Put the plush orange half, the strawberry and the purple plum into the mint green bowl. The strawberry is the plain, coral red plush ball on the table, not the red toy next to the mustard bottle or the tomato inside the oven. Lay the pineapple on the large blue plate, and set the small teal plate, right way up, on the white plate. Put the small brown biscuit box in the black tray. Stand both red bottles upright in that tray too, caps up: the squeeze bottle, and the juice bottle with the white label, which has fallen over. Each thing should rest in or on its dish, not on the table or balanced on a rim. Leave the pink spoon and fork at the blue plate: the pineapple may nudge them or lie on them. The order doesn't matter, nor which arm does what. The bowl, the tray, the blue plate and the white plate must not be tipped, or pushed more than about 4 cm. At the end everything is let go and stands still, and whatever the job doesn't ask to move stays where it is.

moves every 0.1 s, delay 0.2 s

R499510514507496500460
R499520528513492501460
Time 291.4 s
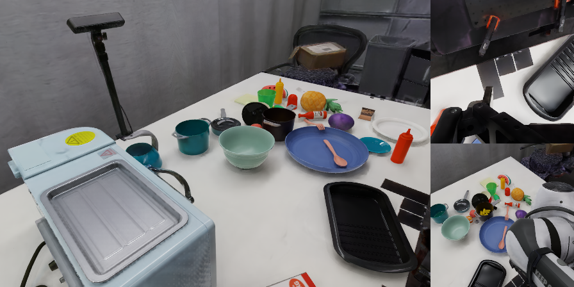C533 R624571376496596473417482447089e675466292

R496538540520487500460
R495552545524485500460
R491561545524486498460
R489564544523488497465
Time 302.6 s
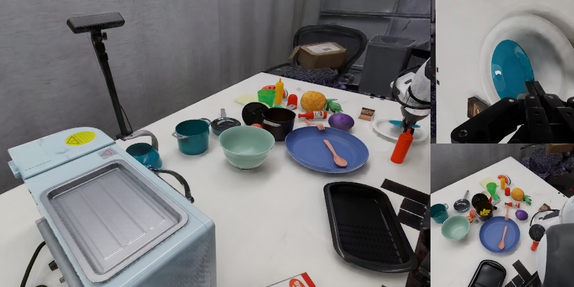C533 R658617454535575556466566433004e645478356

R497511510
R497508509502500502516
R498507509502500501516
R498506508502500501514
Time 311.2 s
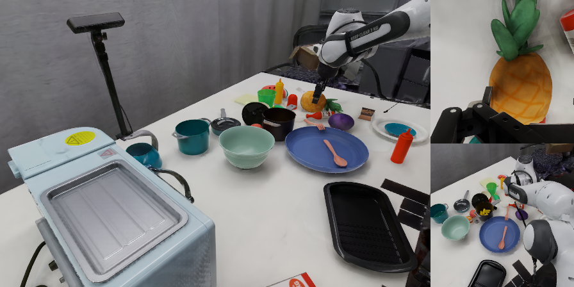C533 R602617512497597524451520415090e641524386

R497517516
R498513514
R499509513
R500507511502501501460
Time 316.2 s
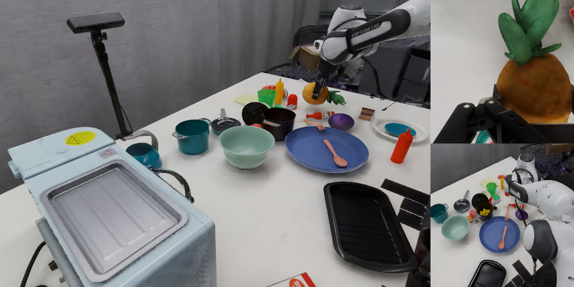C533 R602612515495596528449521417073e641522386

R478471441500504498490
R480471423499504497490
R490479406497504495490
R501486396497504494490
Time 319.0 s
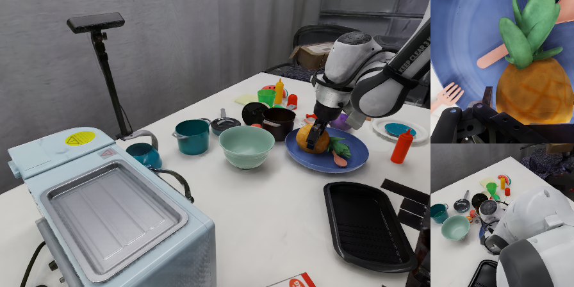C533 R578620437499597525440520422090e631481355

R503498497
R502497498
R501496499
R501496499
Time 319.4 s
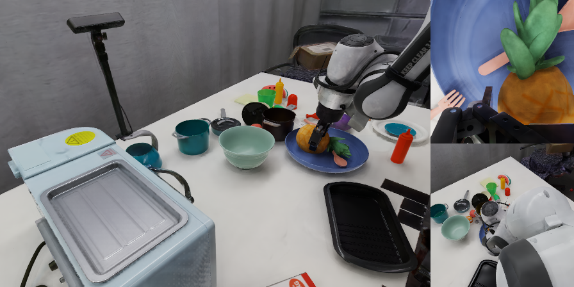C533 R580622437500597525440520423090e631481355

R501497499
R501498499
hold
hold
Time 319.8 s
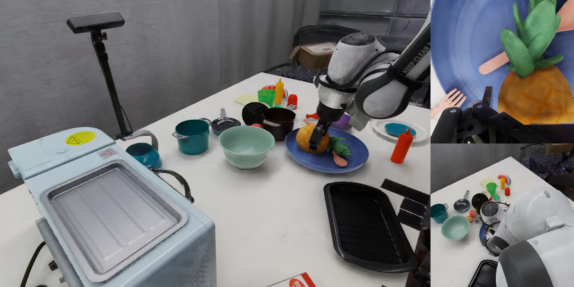C533 R580621436500597526440521423090e631480355

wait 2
R502490496498501499500
R505479491497501498500
R506470491496500498500
R506465493496500498500
R515466502495498498500
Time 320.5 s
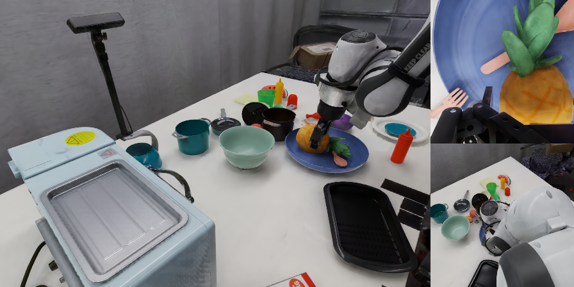C533 R580618436501597526439521424090e632479353

R523470509493497498500
R536474525490496498500
R543476539489495498500
R548484553489494497500
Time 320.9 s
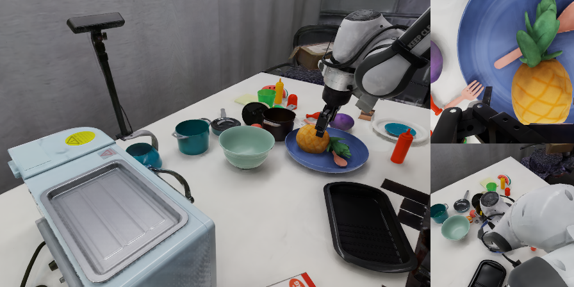C533 R585608437504597523439520423090e636474348

R548493561490493497500
R540503559489493498500
R532511557489493499500
R522512551489494500500
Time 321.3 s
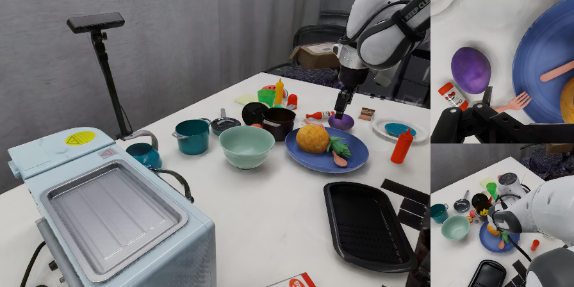C533 R600601449508598517442518421090e641474349

R515510547489495501500
R504506542493496502500
R497502539496497503500
R492502527498498504500
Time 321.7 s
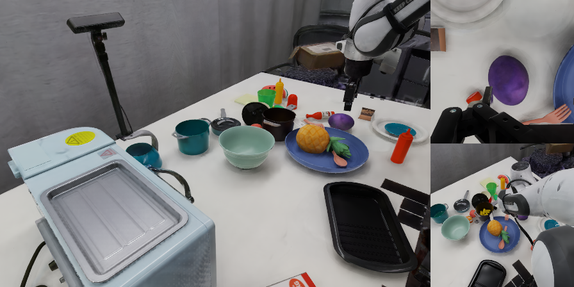C533 R613601464512599509446514417090e643480359

R491504517497498504500
R492506509497498504500
R493506506496498504500
R493507505496498503500
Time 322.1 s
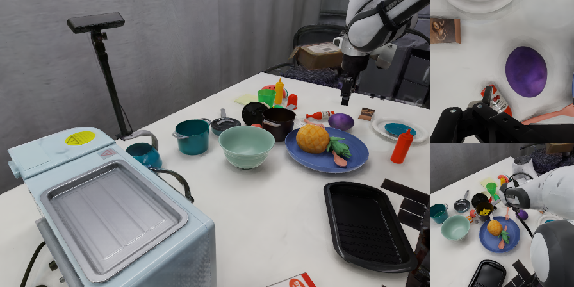C533 R613600471512599509446515417090e643484363

R493506504496498503500
R494506504497498503500
R495505503498498502500
R497503502
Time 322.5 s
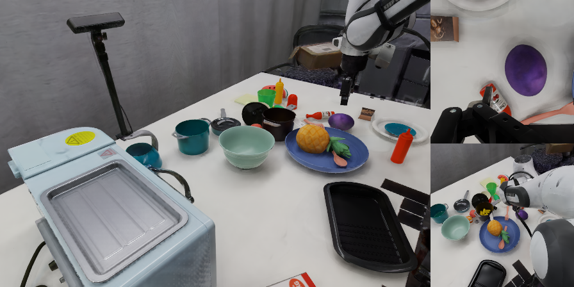C533 R613601471511599508446513417090e643485364

hold
hold
R501498499
R501498498
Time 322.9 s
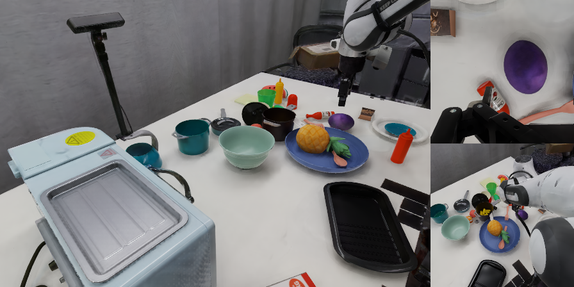C533 R611602472509599506447510416090e643487366

R501498498
R501499498
R501499498
R501499498
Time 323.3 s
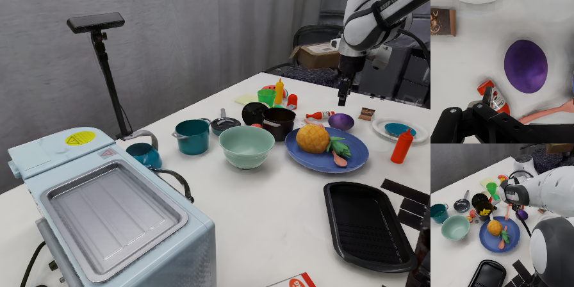C533 R611602472509599506447510416090e643487366

R501499498
R501499498
R501499498
R501499498
R501499498
R501499498
R501499498
R501499498
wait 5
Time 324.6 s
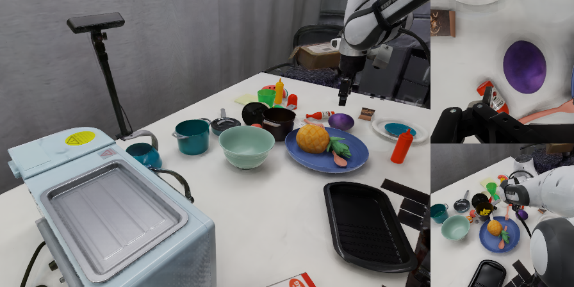C533 R611602472509599506447510416090e643486366

hold
R499511504502501501500
R498523508503501502500
R499536509503501502500
R500546510503501501500
R501551510
R502550510501501500500
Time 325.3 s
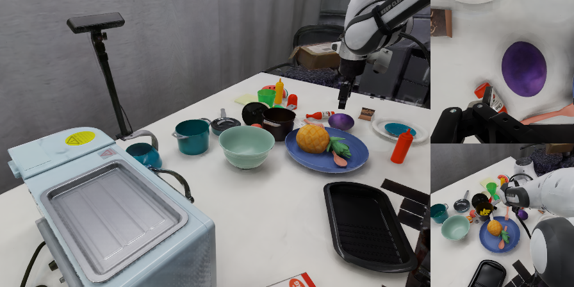C533 R611606472508599507447510416090e643487367

R501543510
R500535510
R499525511
R499519512502501499500
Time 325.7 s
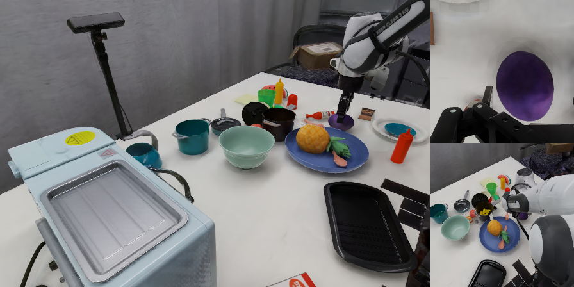C533 R613619471507600505447508416090e643492371

R499514512
R499511511
R498509512502501499460
R498508512502501499460
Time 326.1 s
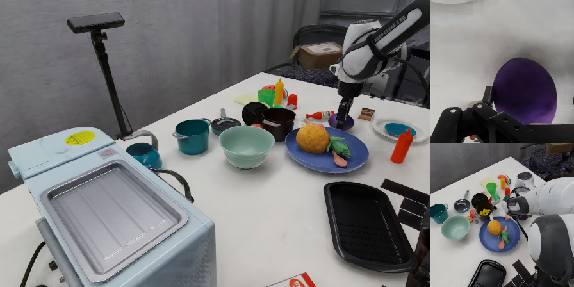C533 R613623470507600504447507416090e643494373

R498508512502501499460
R498508512502501499460
R498508512502501499460
R498509512502501499460
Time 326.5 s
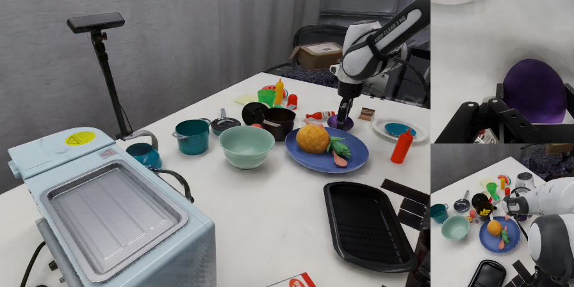C533 R613623470507600504447507416067e643494373

R498509511502501498460
R498508508502501498460
R498507505
R499506502
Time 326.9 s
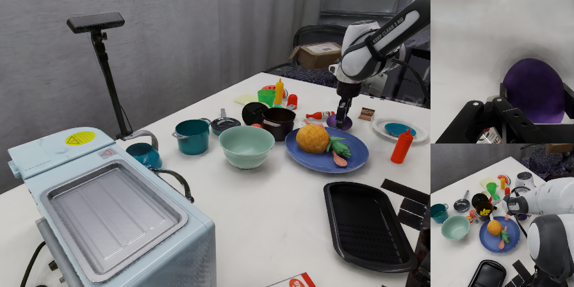C533 R613624472507600505446509416060e642496374

R500506500
R500506499
R500497494498500500490
R499487490
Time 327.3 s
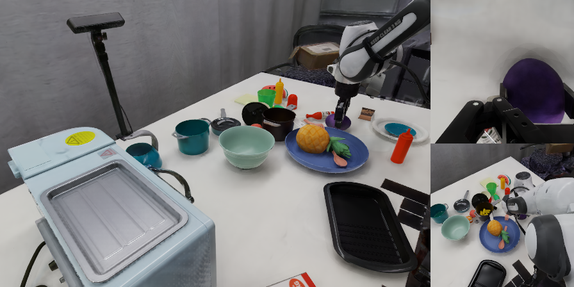C533 R613624473508599506446510416060e641496374

R498479489
R497470488
R496468490
R496467491499500501490
R497474491
R498481490
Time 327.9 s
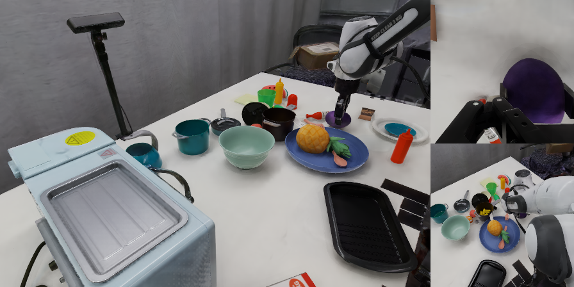C533 R612620474509599507446511416060e641495373

R498486488
R499489487
R499489487
R499489487
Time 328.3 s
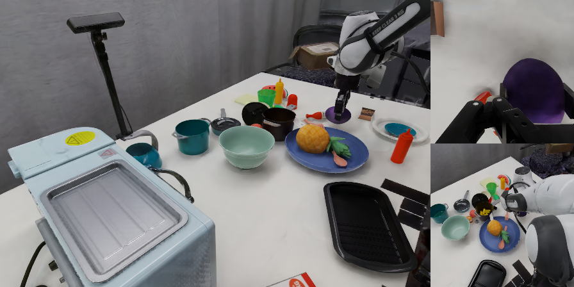C533 R612617475509599508447512416060e641494372

R498489488
R499491490
R501495492
R502499496
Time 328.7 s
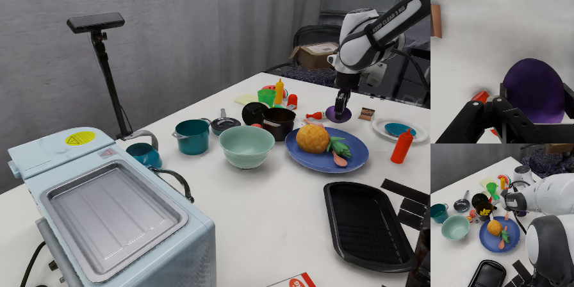C533 R611615473509599507446510416060e641493371

R502501498
R501502501
R500502502
R499501503
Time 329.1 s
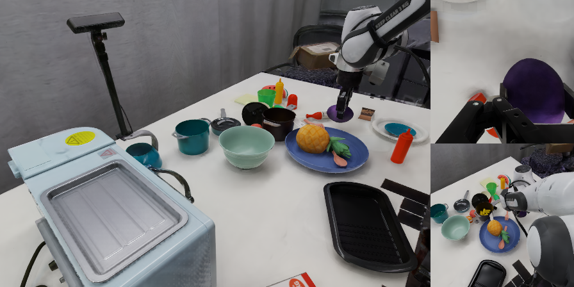C533 R611614471508600505445509417060e642491369

R499501503
R498501503
R499501503
R499501503
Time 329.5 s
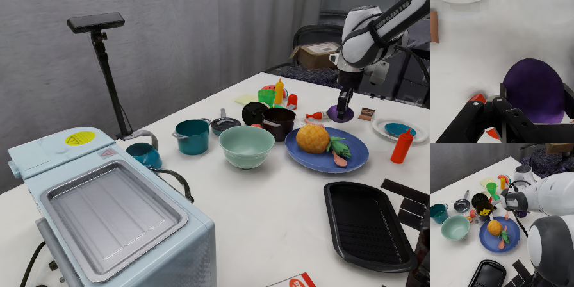C533 R612614471508600505446509416060e642490369

R499501503
R499501503
R499501503
R499501503
R499501502
R500502502
R500502502
R499495499500501499490
R497487497
R480481490501500497490
R464475481503500497490
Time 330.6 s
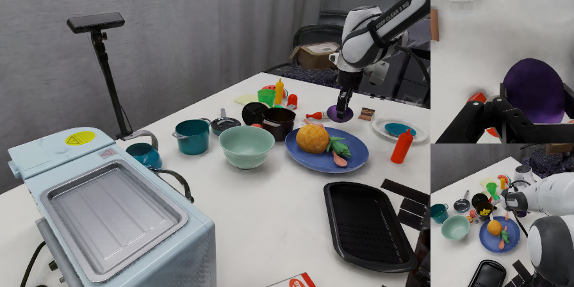C533 R611614471508600506446509416060e642490369

R443471467503498495490
R432470455503497494490
R428471446502495493490
R431471442501494492490
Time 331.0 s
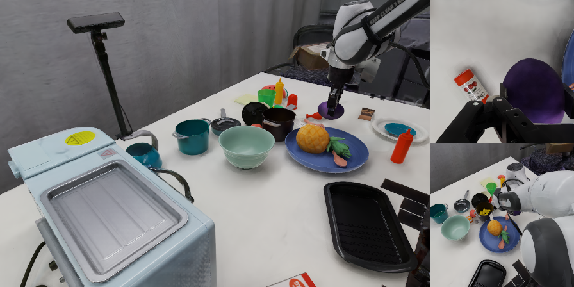C533 R599609469507599509449511415060e638489367

R435471441499491494490
R438471442498488495490
R440473445498486496490
R440476448499484497490
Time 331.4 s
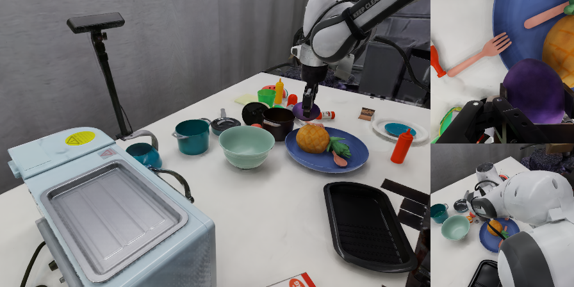C533 R572602453508599509458511410060e630485360

R437485453501485497490
R433493457503486497490
R435504464504488497490
R436512471505489497490
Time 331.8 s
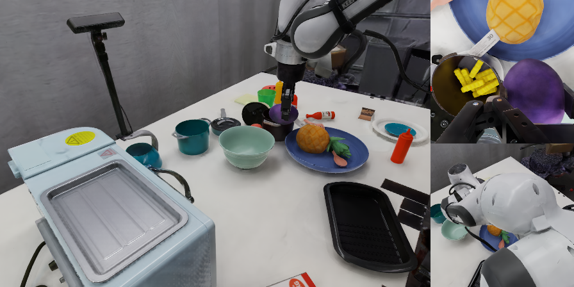C533 R550596437505600509473510404060e624483355

R449523481504493498490
R460531490504495498490
R477538499503498499490
R489541505503500499490
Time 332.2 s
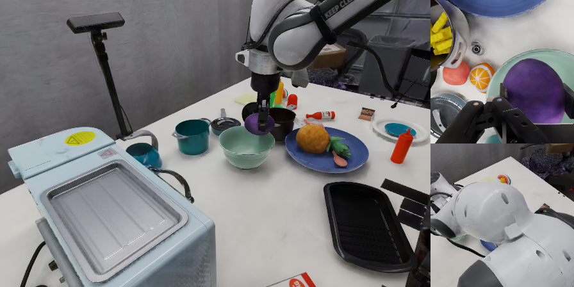C533 R531599425503599511486511402060e617486353

R497538507503502498490
R500533507503502497490
R501523505503502497490
R500516504503502497490
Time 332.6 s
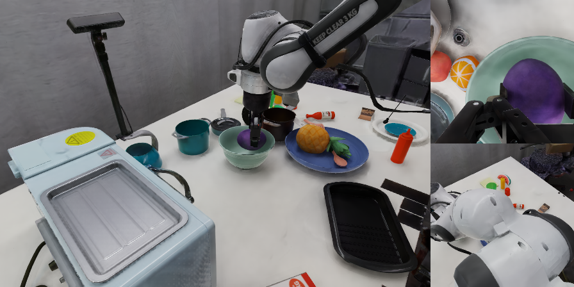C533 R527611424502599510489510401060e613492356

R501509504503502497490
R502506504504502497490
R502503504504502497524
R502501504504502497524
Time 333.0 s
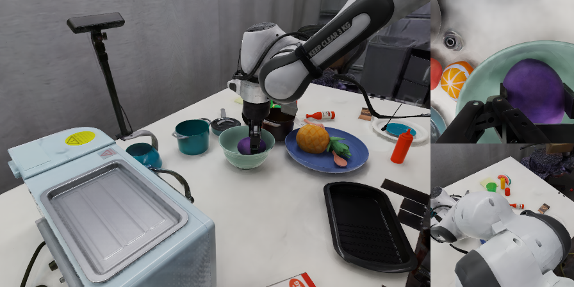C533 R527616424503600509489509401060e612495358

R501500504504502497524
R501500505504502497516
R501500505504502497507
R502501504504502497500
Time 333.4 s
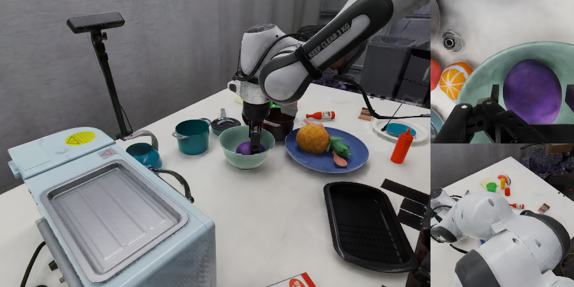C533 R527617424503600509489509401080e611495358

R502501503503502498500
R501501501
hold
hold
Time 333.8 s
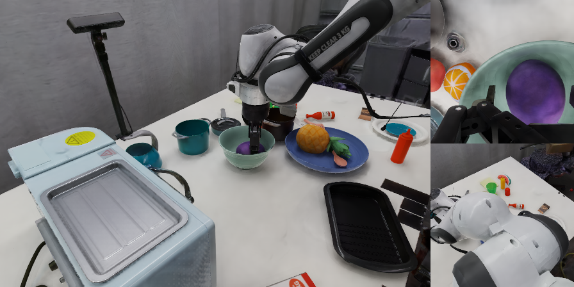C533 R527617424505599511488512401084e611495358

hold
hold
hold
hold
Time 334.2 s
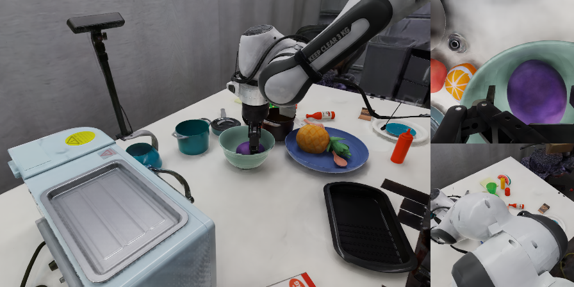C533 R527617425506599512487513402084e610495358

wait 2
R503487496498499499500
R505475493497499498500
R504467493497497498500
R502463494497494499500
R503470497494487500500
R505479501491480500500
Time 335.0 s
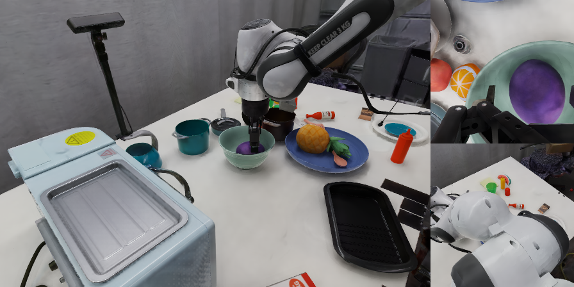C533 R528613425508599512487513402084e611494357

R506486508488472501500
R506490515487466502500
R503492519486462503500
R499494521486460504500
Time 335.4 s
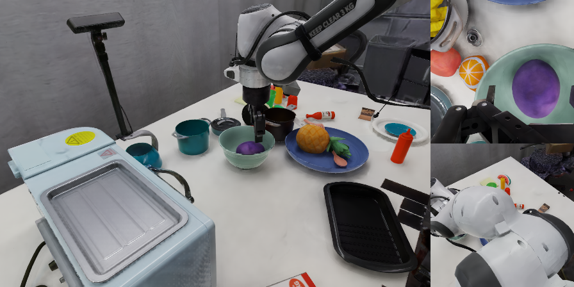C533 R529606427508599509506508401084e613493358

R496495521486459505500
R495496522486458507500
R494496522487459508500
R493495523487459509500
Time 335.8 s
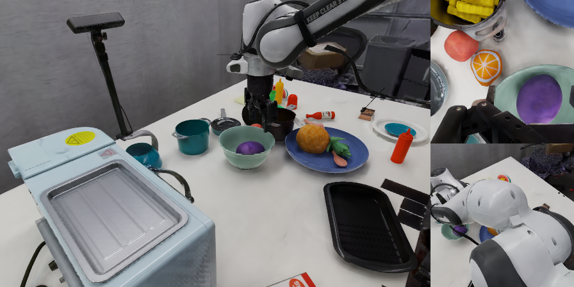C533 R532604434507600502539499408084e616496363

R492494522488462509492
R490494520489465510492
R487495517491471510495
R485495513492475511500
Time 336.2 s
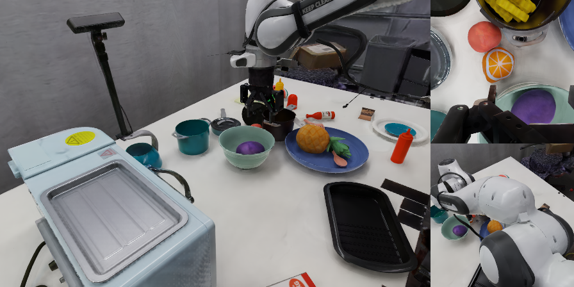C533 R534602442505600494574492433078e617504369

R483495510494483510500
R483494509496490510500
R485494504496495508500
R488495500496496506500
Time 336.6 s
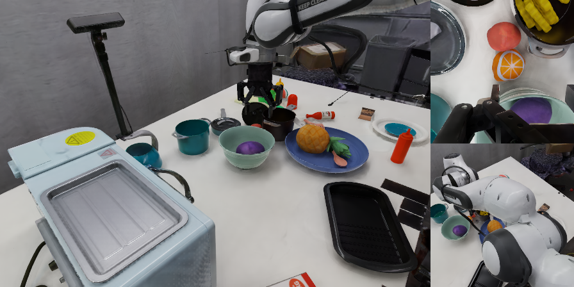C533 R532601448501600491587494450076e617510373

R490496497496497505500
R491496495496497505500
R491497495497497505500
R491497494497496505500
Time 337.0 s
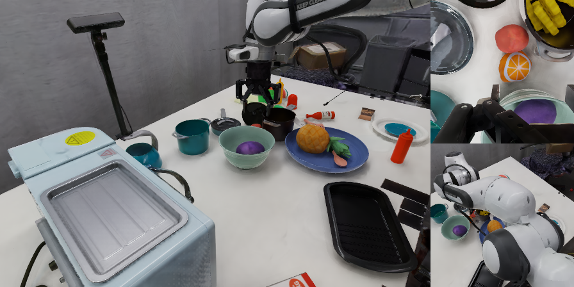C533 R531601449499600490587496451076e616512374

R493497496497497504500
R496498498498498503500
hold
hold
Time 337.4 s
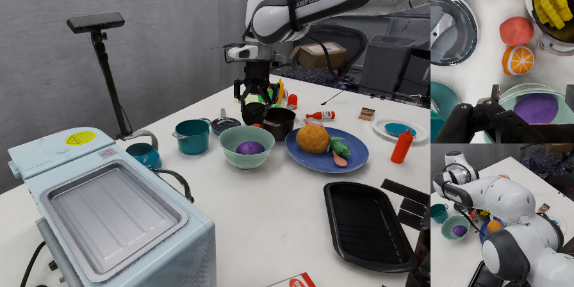C533 R529600448497599488588497453076e616513374

hold
hold
hold
hold
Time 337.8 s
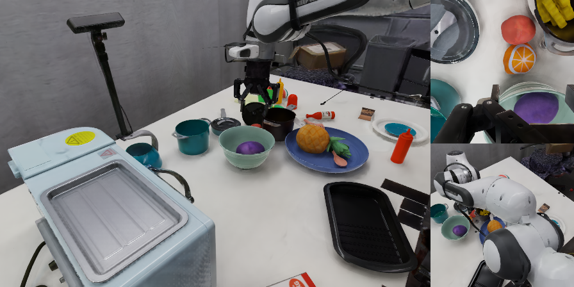C533 R529600448495599487589498454076e616513374

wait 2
R498505503502501500500
R496510506505503501500
R496516506505503501500
R497520505505503500500
R500523503505503499500
R502524503505503498500
R502523503505503498500
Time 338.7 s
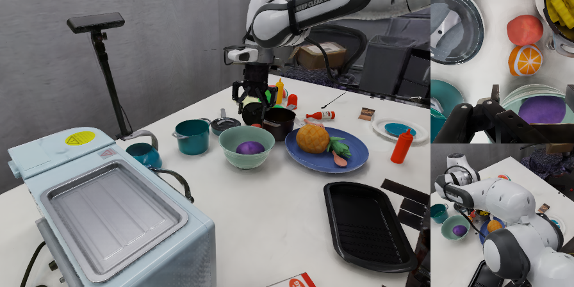C533 R527603449493599488589501454076e616514374

R503523503505503498500
R503523503505502498500
R503523503504502497500
R503523504504502497500
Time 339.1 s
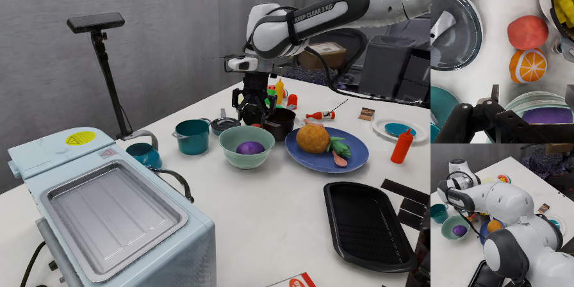C533 R527609448492599489588502453076e616515375

R503522505505502497500
R502522506505502498500
R501523505505502498500
R501523505505501498500
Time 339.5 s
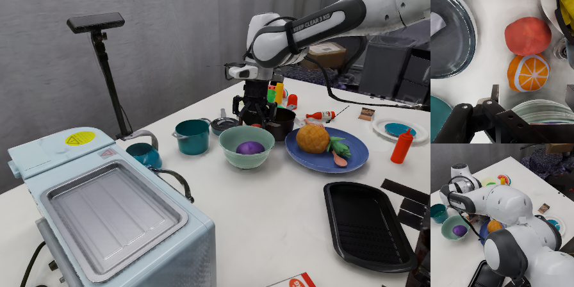C533 R527616448492599488588501453076e616518376

R502523505505501497500
R502523504505501497500
R502522504505501497500
R502519504504501497500
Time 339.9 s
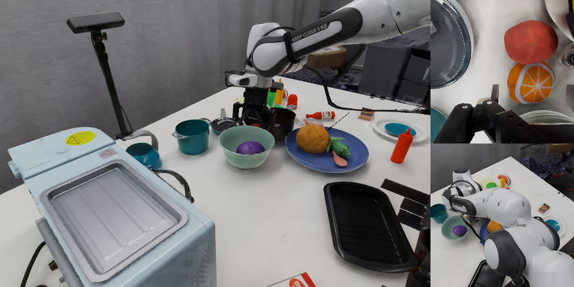C533 R527622448492599488588501453076e615521377

R503517503504501497500
R502511504504501497500
R501507506505501498500
R500504507505501498500
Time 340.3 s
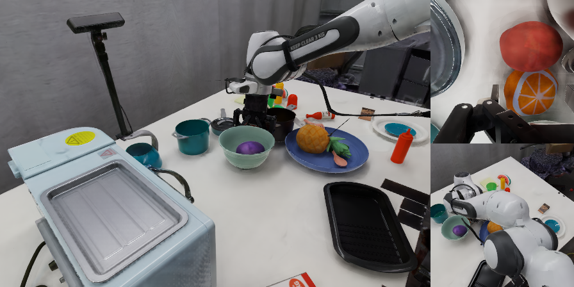C533 R528627447493599487588500453076e615523377

R500503507505501498500
R501503507505501497500
R501503507505501497500
R500502505504501498500
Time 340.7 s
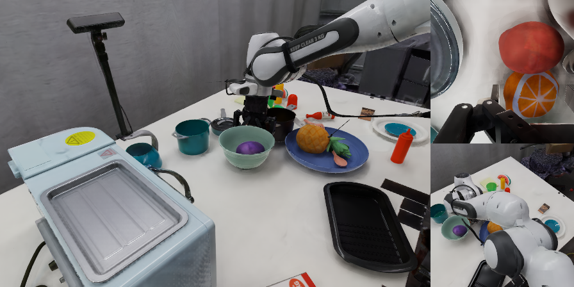C533 R528627447493599487588500453076e615523377

R499501503503501499500
hold
hold
R502499500
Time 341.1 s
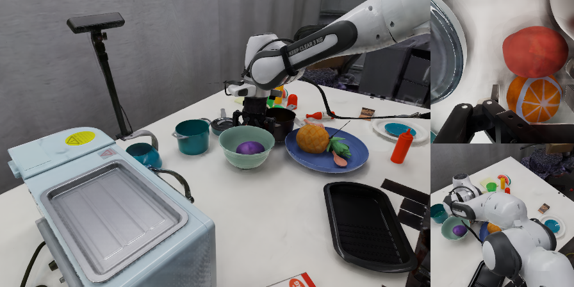C533 R528628448495599491588500453076e614523376

R502499499
R502499499
R501499499
R501499499
R501499499
R501499499
R501499499
R501499499
R501499499
R501499499
R501499499
R501499499
R501499498
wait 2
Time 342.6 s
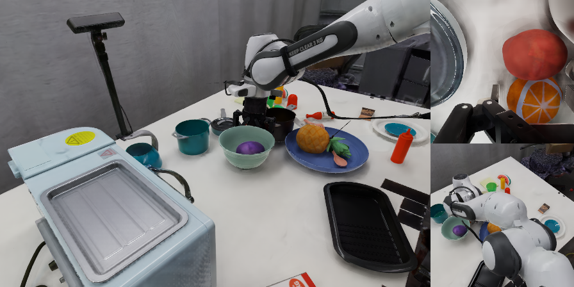C533 R528628448495600492588500452076e614523376

hold
hold
hold
hold
